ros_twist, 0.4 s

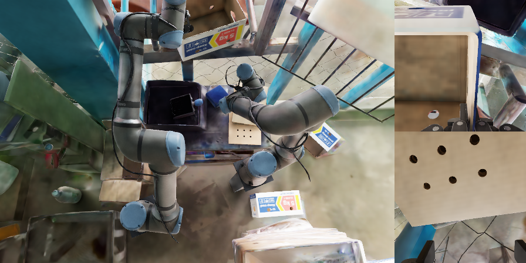R 470 -501 669, 20 -38 -90, 73 67 -12, 88. L 644 -136 1088, 34 -3 -94, -1 100 -3, 5. Camera -101 50 2031, 28 -11 -95, -36 -93 0

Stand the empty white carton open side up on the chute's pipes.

right_twist: {linear: {x: 0.000, y: 0.000, z: 0.000}, angular: {x: 0.00, y: 0.00, z: 0.00}}
right_gripper: {position: 0.088}
left_twist: {linear: {x: 0.009, y: 0.003, z: -0.028}, angular: {x: 0.00, y: 0.00, z: 0.00}}
left_gripper: {position: 0.000}
